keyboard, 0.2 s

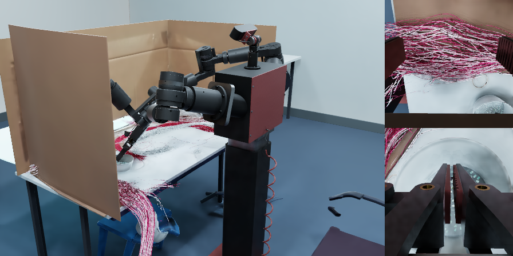R -361 796 1757, -61 76 -20, 2 27 96, 3. L -388 655 1479, -1 100 -3, -82 1 58, 86. Camera 848, 0 34 94, 100 0 0

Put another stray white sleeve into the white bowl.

R> w1 z19
